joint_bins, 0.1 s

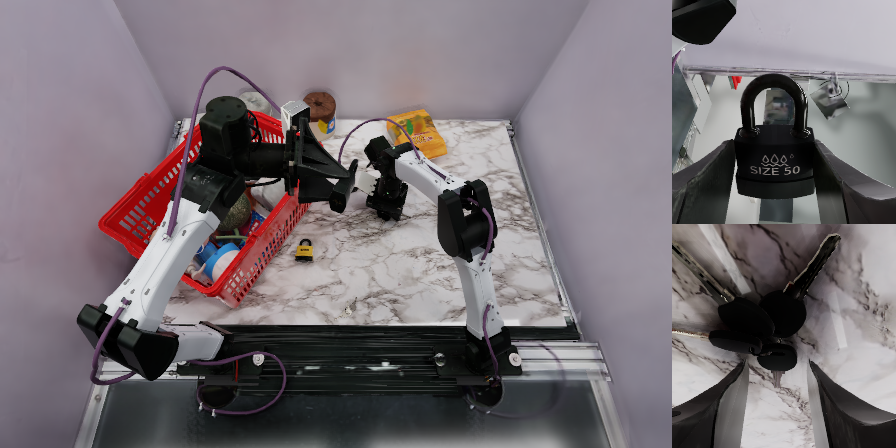R joints 25 133 109 -62 2 -48, 413 -142 18, 7 0 -100, 96 -28 7, 41. L joints -24 75 84 -16 65 -84, 205 29 448, 1 -100 -7, 1 -7 100, 53. Camera -147 38 932, 49 -1 -87, 0 -100 1

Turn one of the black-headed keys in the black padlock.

128 128 128 128 128 128 98 128 128 128 128 128 128 29
